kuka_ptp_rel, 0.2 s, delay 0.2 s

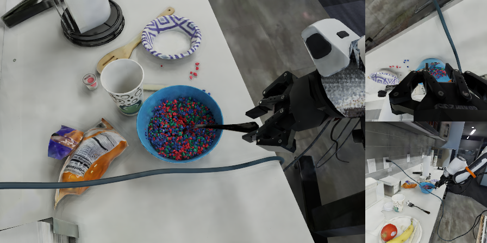R joints -2 -6 -5 -151 -14 172 16, 539 -52 109, 46 -9 -89, 18 98 0, 47. Camera 655 169 539, 2 -46 -89, -100 -6 1

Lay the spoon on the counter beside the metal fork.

PTP_REL {A1 -0.01, A2 0.21, A3 0.00, A4 0.16, A5 -0.04, A6 0.02, A7 0.04}
GRIP(46.4)
